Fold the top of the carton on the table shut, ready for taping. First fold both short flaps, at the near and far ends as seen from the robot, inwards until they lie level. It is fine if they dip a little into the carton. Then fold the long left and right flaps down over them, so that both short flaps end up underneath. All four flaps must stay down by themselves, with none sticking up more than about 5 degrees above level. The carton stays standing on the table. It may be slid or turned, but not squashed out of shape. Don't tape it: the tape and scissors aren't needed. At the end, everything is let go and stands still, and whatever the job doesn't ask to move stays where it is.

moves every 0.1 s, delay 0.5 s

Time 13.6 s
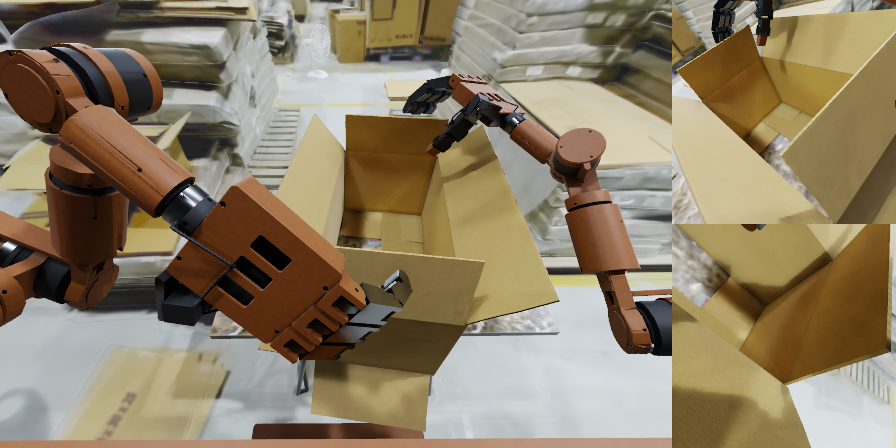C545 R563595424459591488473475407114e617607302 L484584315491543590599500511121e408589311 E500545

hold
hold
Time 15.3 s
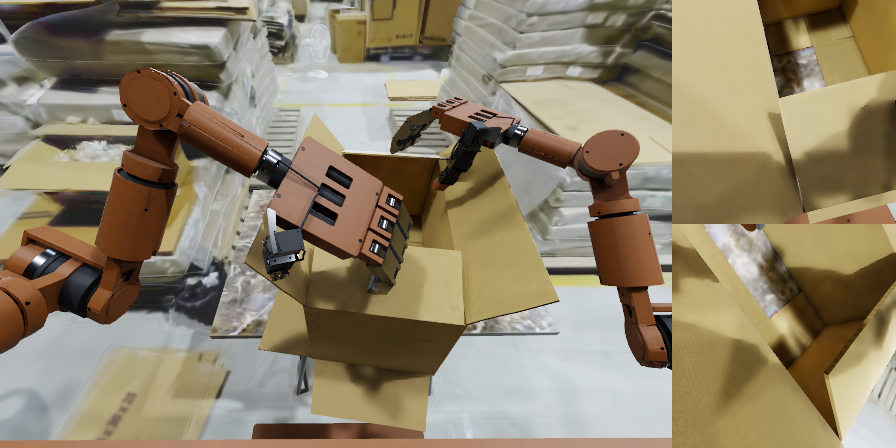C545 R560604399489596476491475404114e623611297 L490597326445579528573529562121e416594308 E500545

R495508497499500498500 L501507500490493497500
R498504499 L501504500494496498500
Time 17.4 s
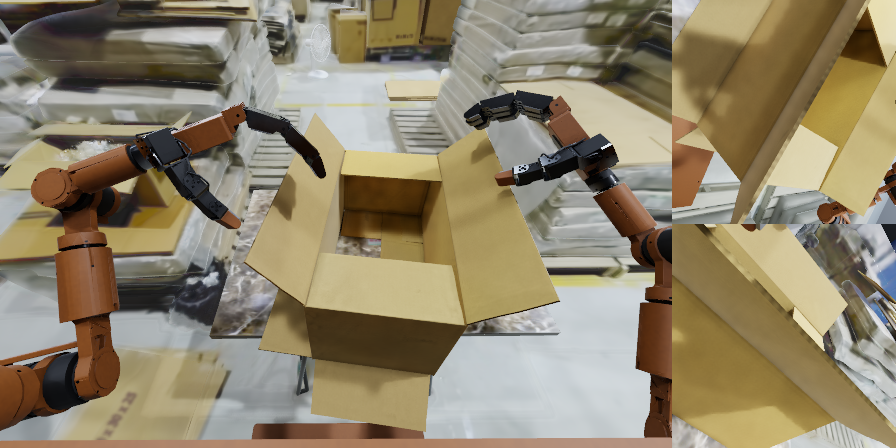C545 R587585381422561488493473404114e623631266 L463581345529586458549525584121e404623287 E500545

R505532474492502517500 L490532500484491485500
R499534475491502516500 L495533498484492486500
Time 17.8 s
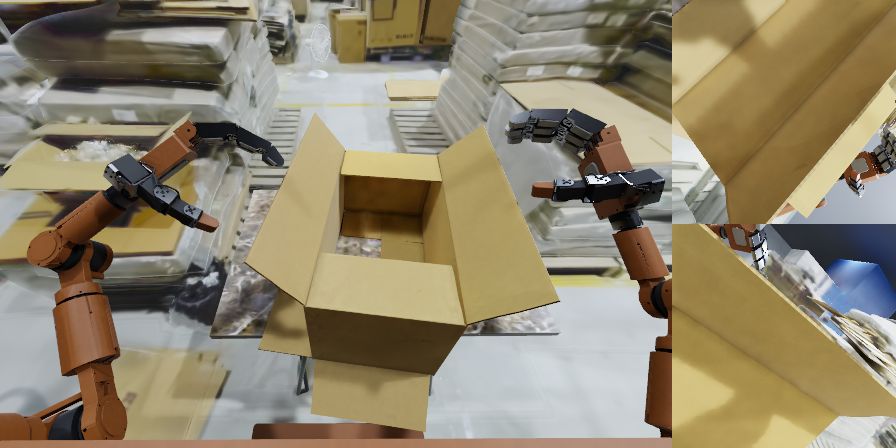C545 R600587370406532493495466406114e618637249 L450589350558567454537529589121e410632272 E500545

R489530483491499511500 L511524494488498491500e505504469
R489526486492499508500 L511519494490499493500e497504472
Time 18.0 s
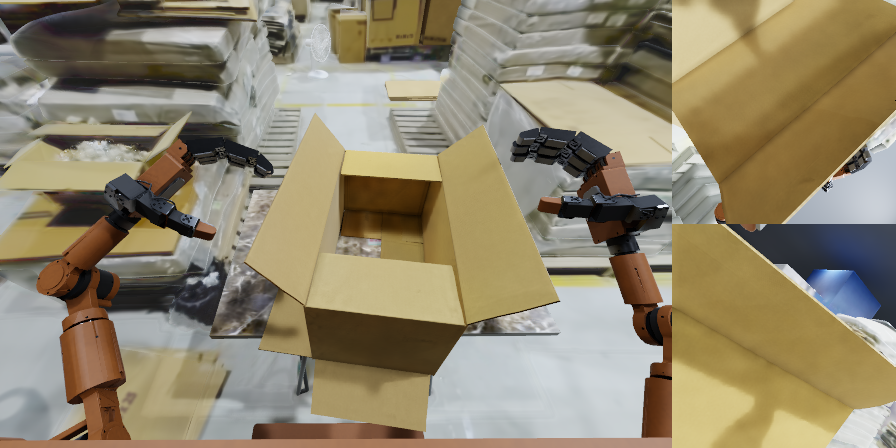C545 R602594365402519493499460408114e612638241 L447596350569554452533535588121e415635264 E500545

R494514493496500504500 L506510496495500497500
R498503498 L501503499
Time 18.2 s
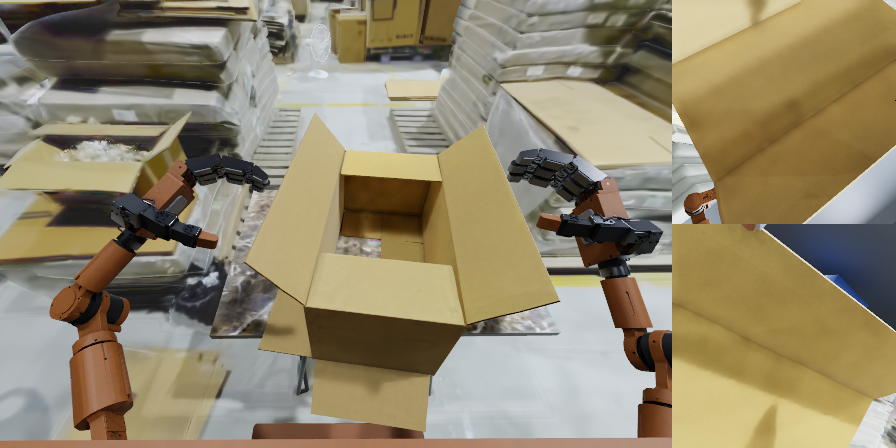C545 R601601359400507493503454411114e606639232 L446602350576541451533541585121e421636256 E500545

hold
hold
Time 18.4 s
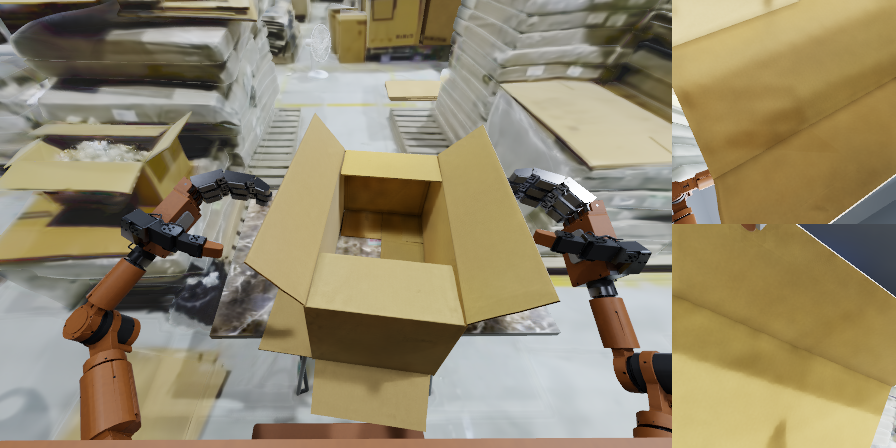C545 R599608355400497493507449414114e604638225 L448608348581530449534547582121e424636250 E500545

hold
R493493500502498497500 L509494499502502502500
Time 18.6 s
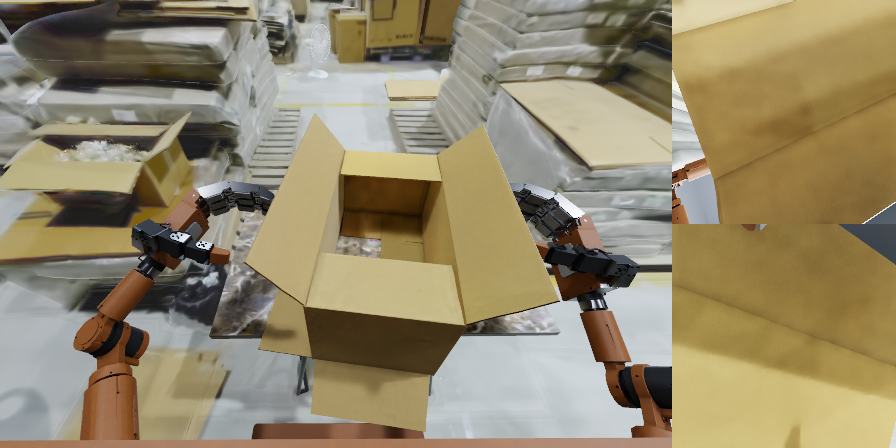C545 R597613353401492493510445417114e602638221 L450612347582524448535551578121e424637245 E500545

R485486500503496494500 L518488497504504505500
R473478502506494489500 L530479495508506508500
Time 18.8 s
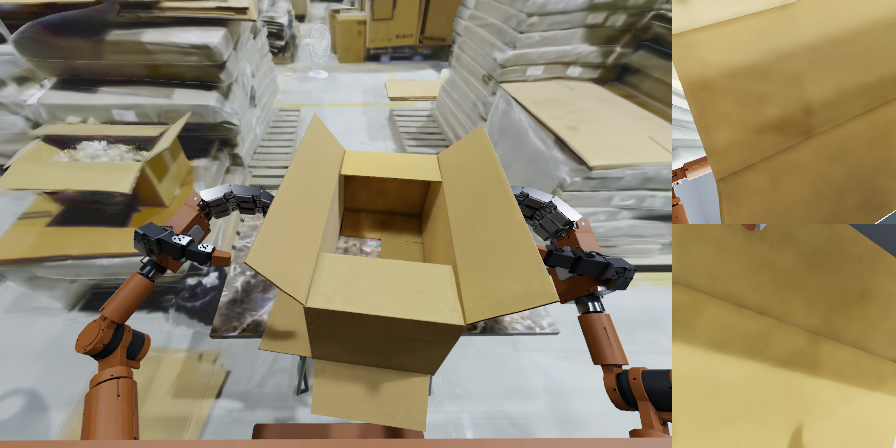C545 R597614353401492493511445417114e601638221 L450613347582523447536551578121e424637244 E500545

R464473504508493484500 L538474495510507510500e489500510
R469478504508493481500e532500517 L534476496511506512500e482501512
R475484504508493479500e538498519 L529482497511505514500
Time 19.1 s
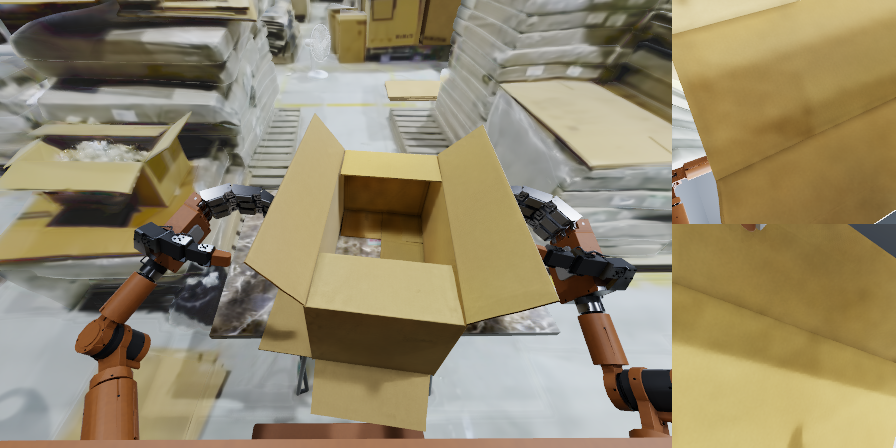C545 R596613353401492493510445417114e601638221 L451612347582524447536551578121e424637244 E500545

R478490505508493477500 L528487498511504516500
R477495506508494475500 L528491498511504517500
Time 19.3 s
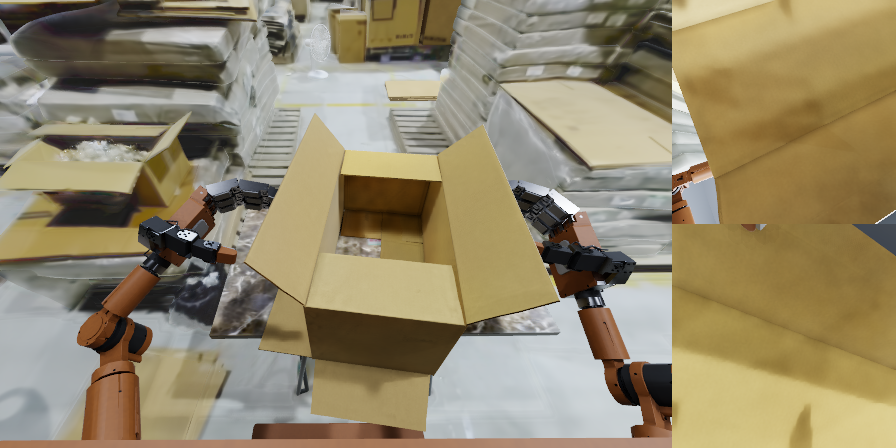C545 R592610353401498489510447416114e604638222 L456609346579530446536549579121e423637246 E500545

R480501507508494474500 L527497498510504517500
R482505507508493473500 L526500498510504518500
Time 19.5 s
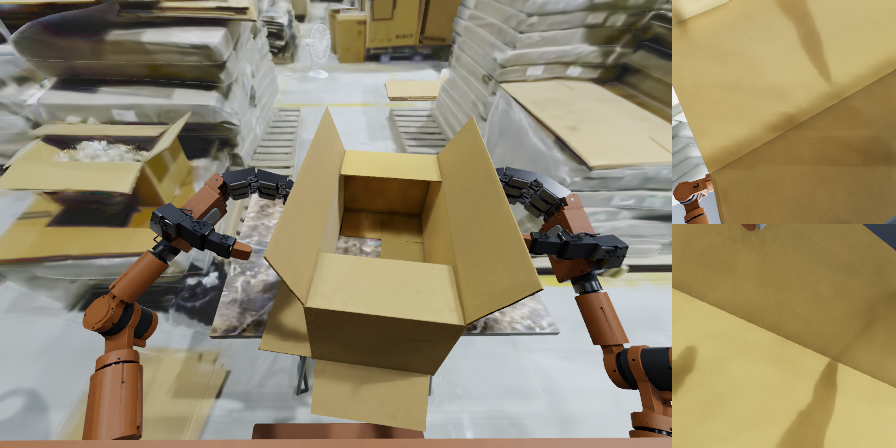C545 R584604354402512484508451413114e608638225 L464603345573540444537546581121e421637248 E500545

R486507507508493472500 L523504498510504519500
R489508508508493473500 L520506499510504518500
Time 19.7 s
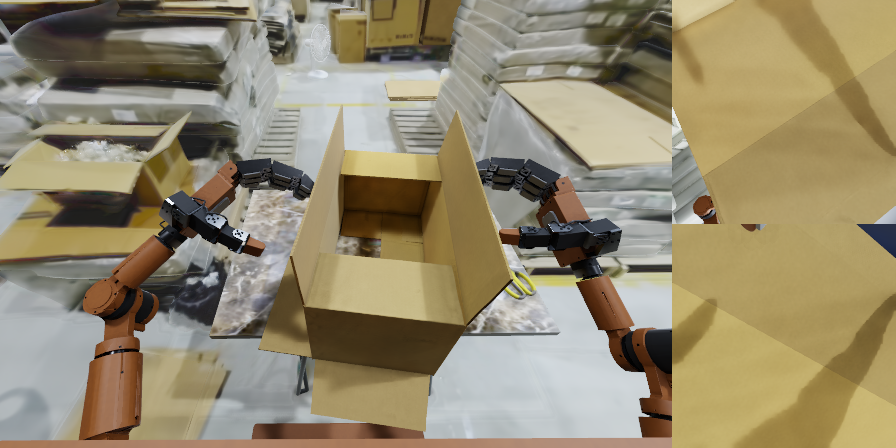C545 R579601355406529480505455411114e616638230 L470600345566552446534543583121e419637252 E500545

R493510508507493474500 L517508500509504518500
R496510507506492474500e530479533 L515509500509504518500
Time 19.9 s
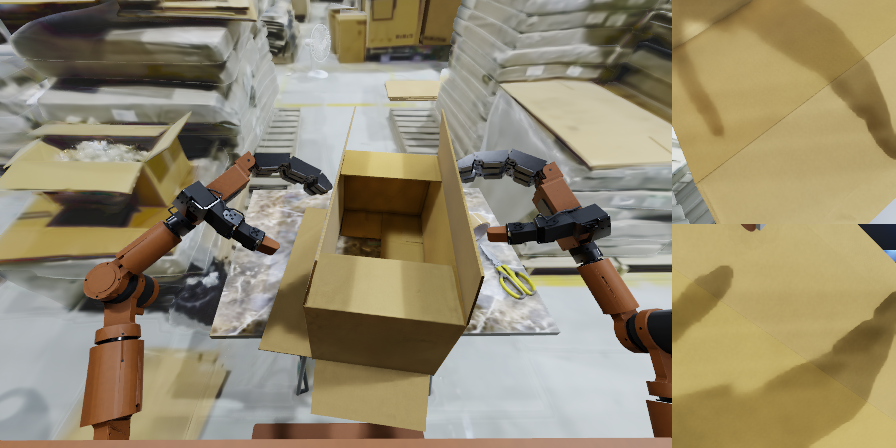C545 R574601356414547479501460408114e623637235 L476598344557564448532541586121e418636256 E500545

R499509507505492476500e527478533 L512510501508504517500
R502508507505493478500 L509509501507504515500
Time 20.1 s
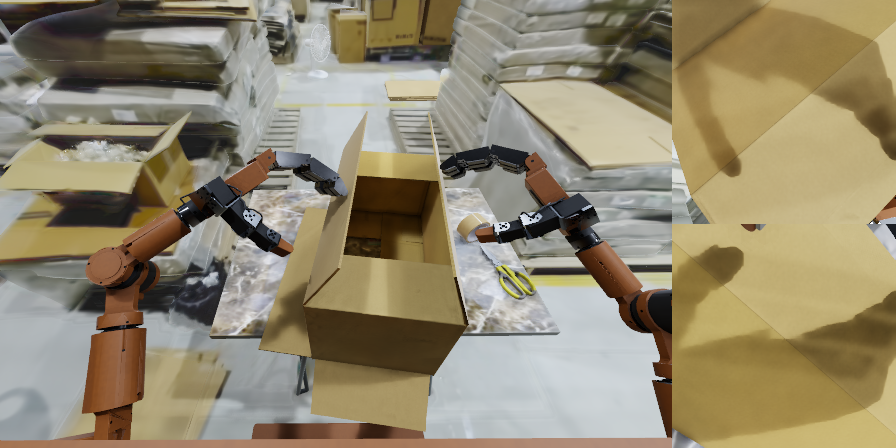C545 R570602357427565478499466406114e630634242 L482599344545575452529539588121e417635261 E500545

R503507505503493480500 L507510501506504514500e505490516
R503506504502493482500 L506510501505504514500e506490515
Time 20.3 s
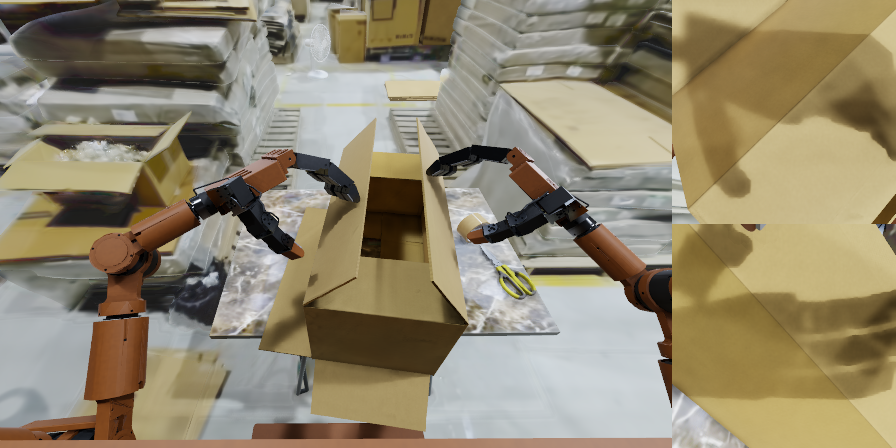C545 R568604359443579478498472404114e636631249 L486600343533584456527536589121e415633266 E500545

R504506504501493485500 L504509500504503512500
R504506503500494487500 L502508501503503511500
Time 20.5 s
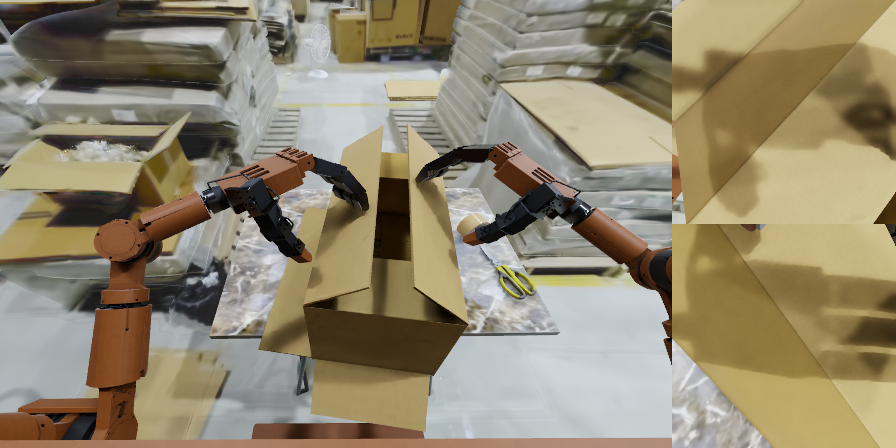C545 R567606360460589479499477403114e642627256 L489602343520590461525534591121e415631270 E500545

R503505503500495490500 L500508501502504510500
R503505502499496492500 L499507501501504508500
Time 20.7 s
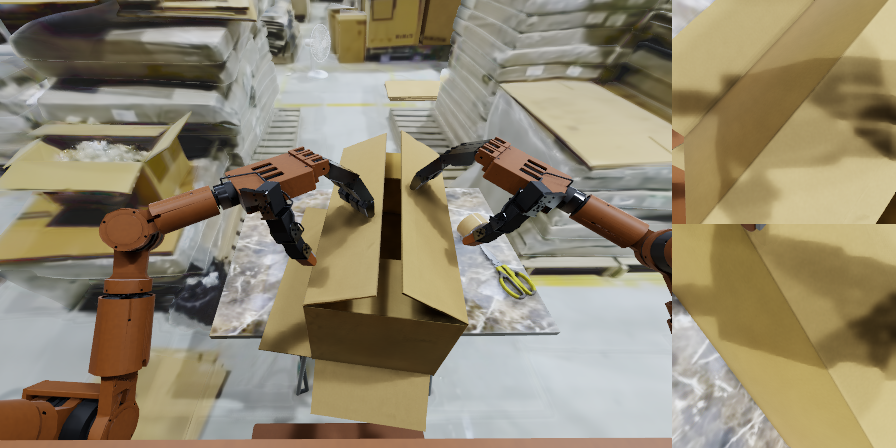C545 R567608361472594480500479402114e645624261 L491604343512593464524533591121e414630274 E500545

R502505501499497494500 L499506500500503506500
R502505501499498496500 L498505500500502505500
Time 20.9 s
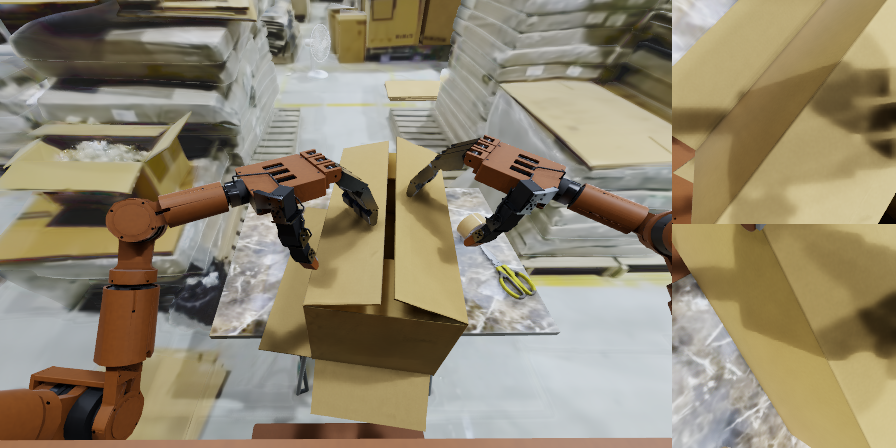C545 R567610362489597480503480402114e646620269 L492607344498595468524532592121e415627278 E500545

R501503500 L498502500500501503500
hold
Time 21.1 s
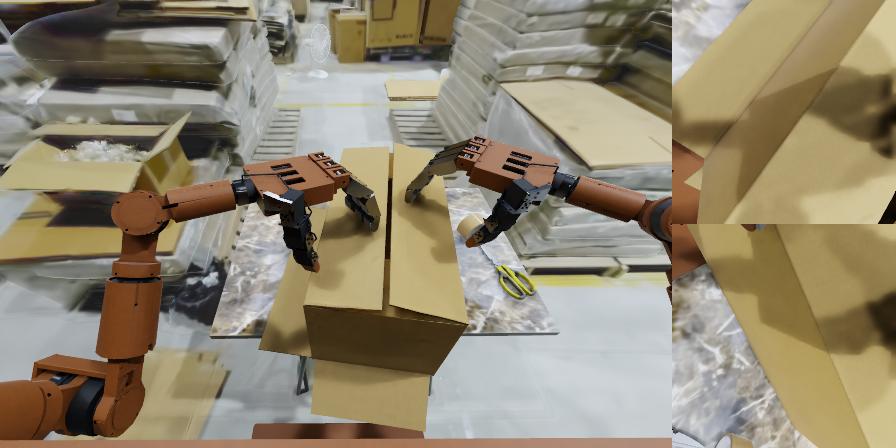C545 R568611362499598480506480402114e647617273 L493609344490595470524532592121e415625280 E500545

hold
hold
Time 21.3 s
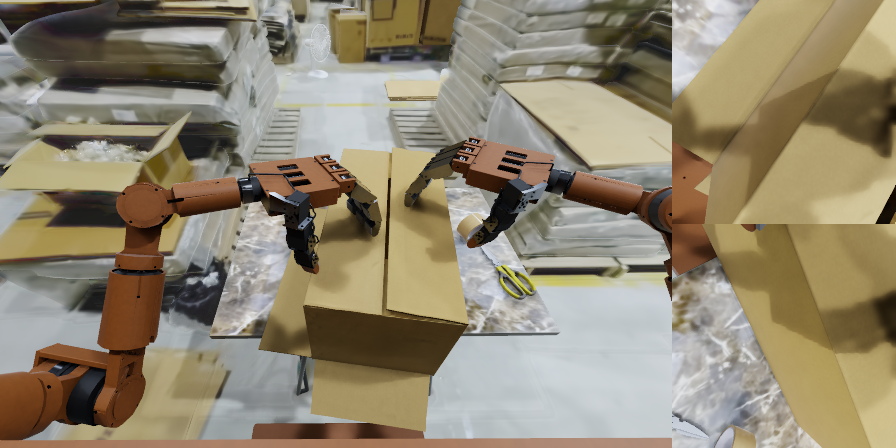C545 R569612363505598479507479402114e647615276 L493610344484594471525533591121e415624283 E500545

R504493498501499500500 L495494500500501499500
R508486496502499500500 L489487500501503499500
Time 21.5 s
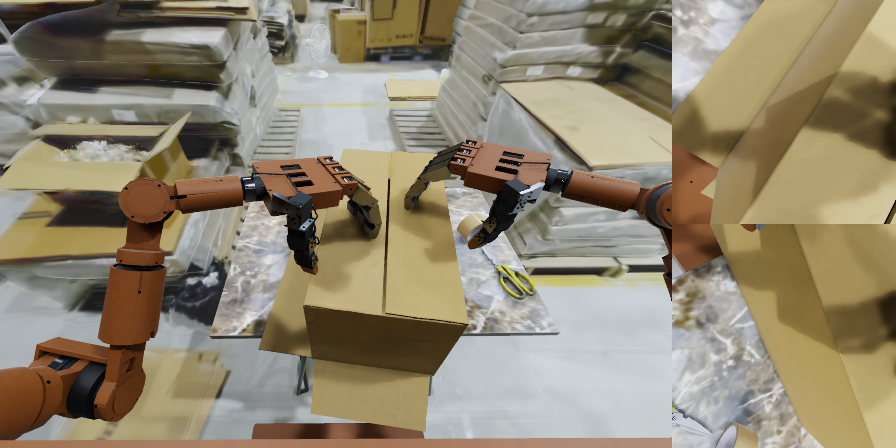C545 R569613363507597479508478403114e647615277 L492610344481594471525533591121e415623284 E500545

R513482493503499499500 L483481499502503499500
R516480491504499499500 L479478499502503499500
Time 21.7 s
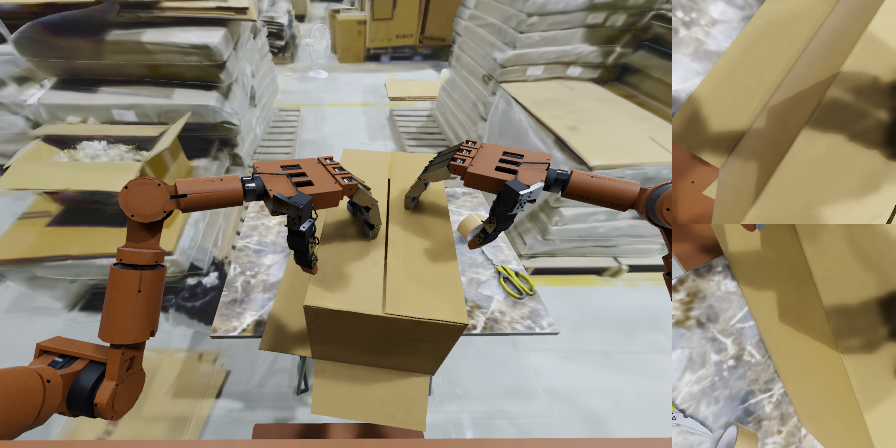C545 R569613363507597479508478403114e647615277 L492611344481594471525533591121e415622285 E500545

R519479490505499499500 L476478499502504499500
R522478488505499499500 L474478498503504499500
R522478487504500499500 L473478497504503499500e492492510
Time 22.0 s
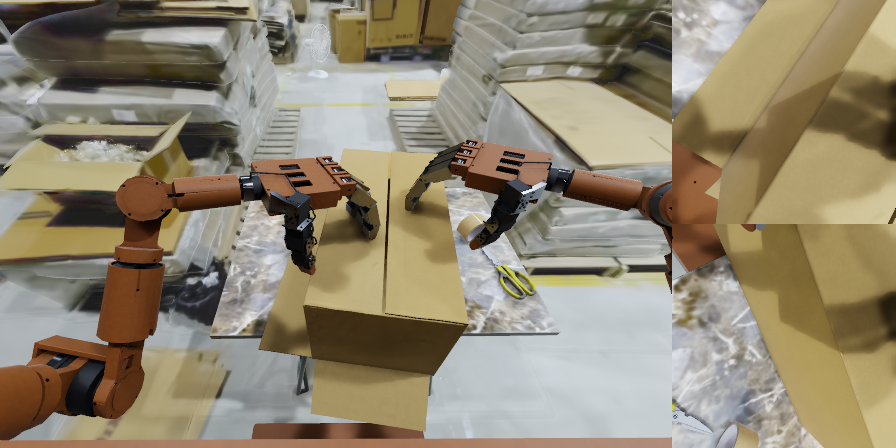C545 R570612362508597479509478403114e648614277 L491610343480594471526533591121e414622285 E500545

R522478487504500499500 L473478497504503500500e492492510
R521479488504500499500 L474479497504503500500
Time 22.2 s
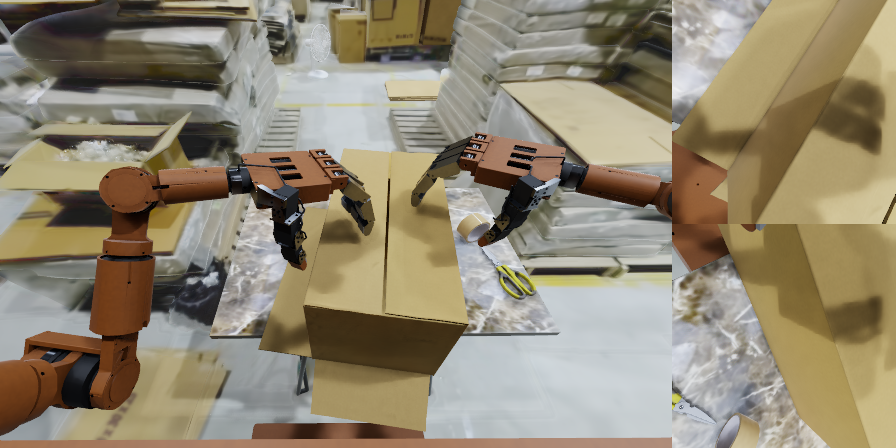C545 R573608361508598482509481402114e650613276 L487605343480594473528532591121e412620288 E500545

R519481489504500498500 L475480496504502500500
R516485490503500498500 L480484496504502500500
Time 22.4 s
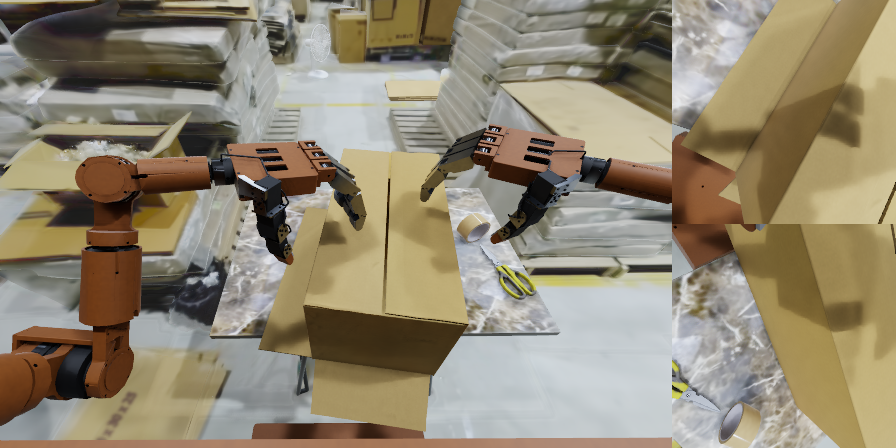C545 R578603359509599486510485402114e653611275 L481601343480595475531530590121e409619291 E500545

R513487492 L484488497504501500500
R507493496 L492493498
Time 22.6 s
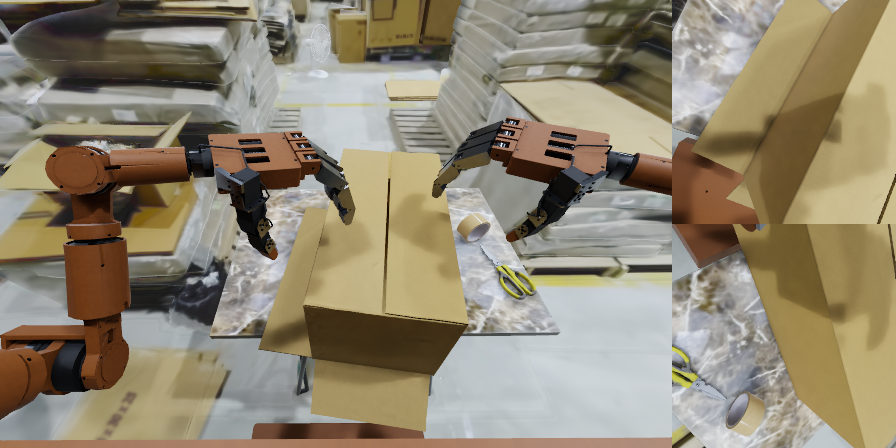C545 R582598356510599489510488401114e656609272 L475596342480596478533527590121e407617293 E500545

R502498499e505496496 L498498500
Re504497497
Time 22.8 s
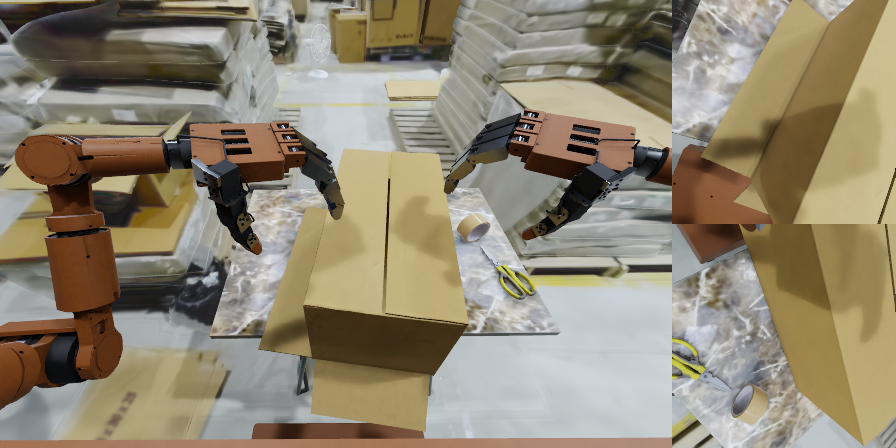C545 R587594353511599492510491401114e659607270 L470592341480596482535525590121e404615295 E500545

hold
hold
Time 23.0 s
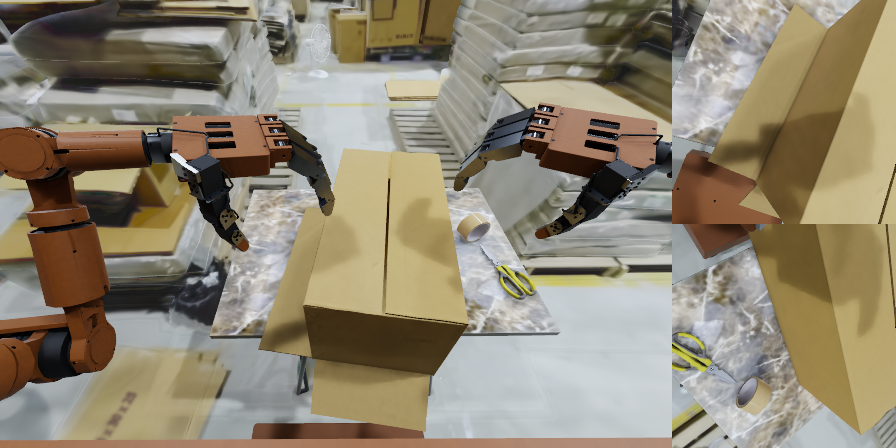C545 R590591351512599494510493401114e661605269 L466589341480597484536522591121e402614297 E500545

hold
hold
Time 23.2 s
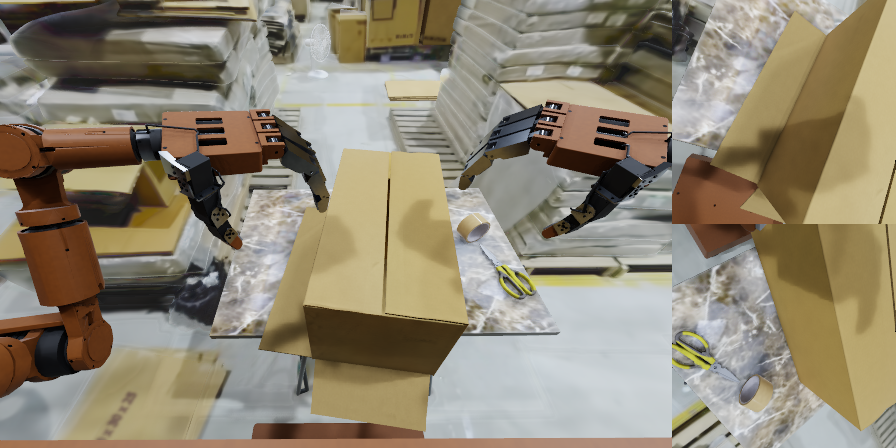C545 R591590350512599494510493401114e662605268 L464587341480597486536521591121e401613297 E500545

hold
hold
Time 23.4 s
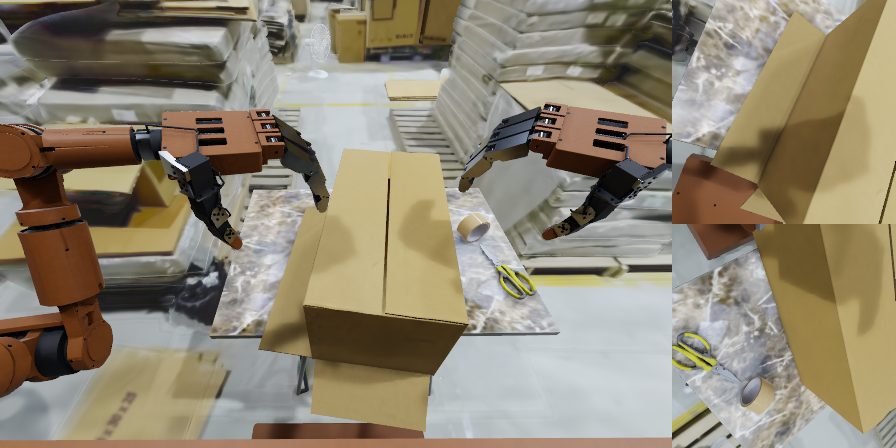C545 R591590350512599493510492401114e663604268 L464587341480597486536521591121e401613297 E500545

hold
hold
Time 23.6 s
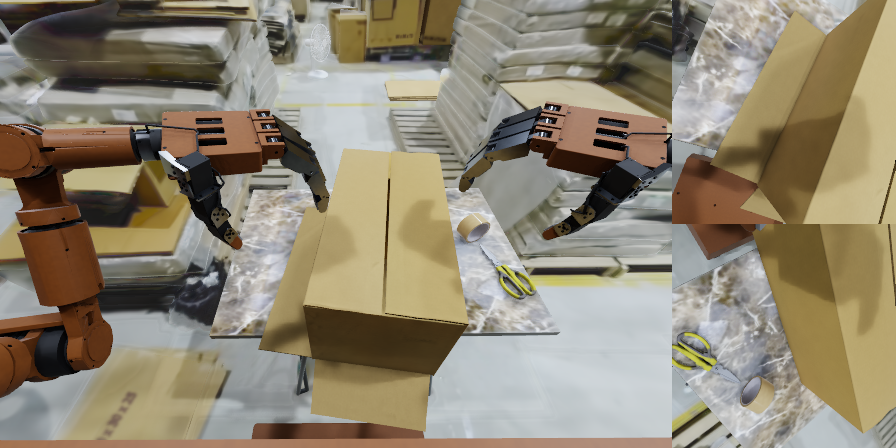C545 R591590350512599493510492401114e663604268 L464587341480597486536521591121e401613297 E500545

hold
hold
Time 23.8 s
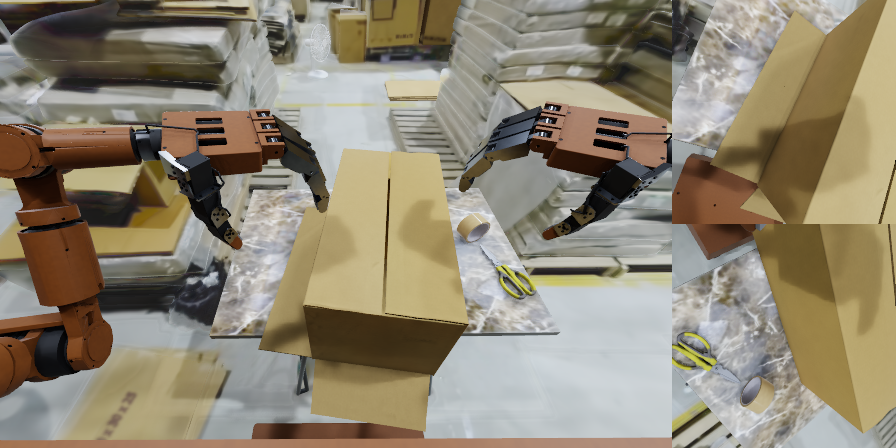C545 R591590350512599493510492401114e663604268 L464587341480597486536521591121e401613297 E500545

hold
hold
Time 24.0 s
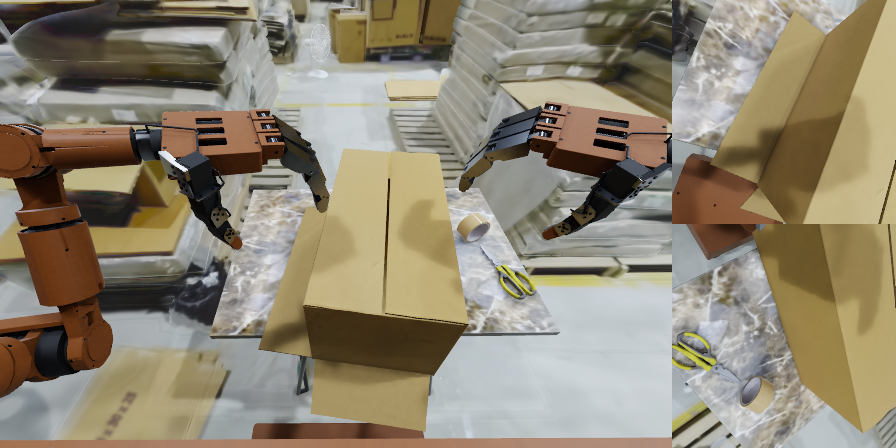C545 R591590350512599493510492401114e663604268 L464587341480597486536521591121e401613297 E500545

hold
hold
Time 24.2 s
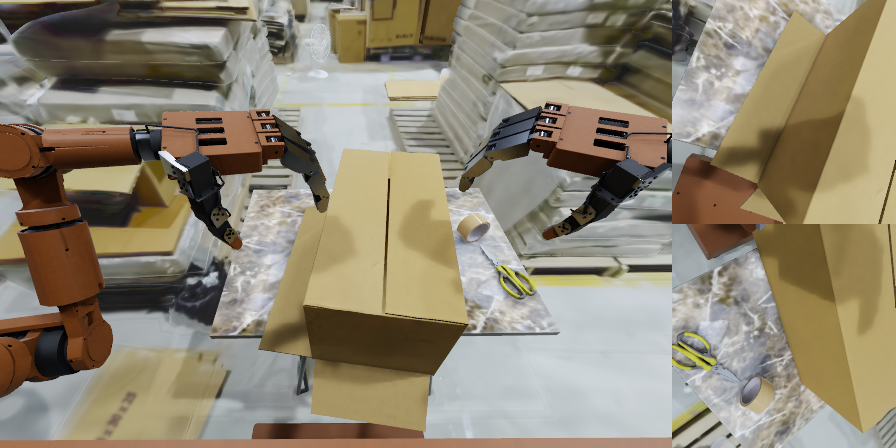C545 R591590350512599493510492401114e663604268 L464587341480597486536521591121e401613297 E500545

hold
hold
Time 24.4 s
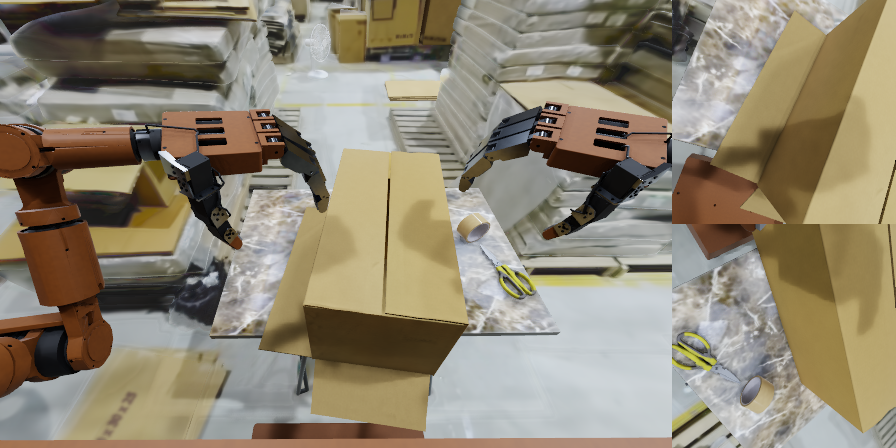C545 R591590350512599493510492401114e663604268 L464587341480597486536521591121e401613297 E500545

done
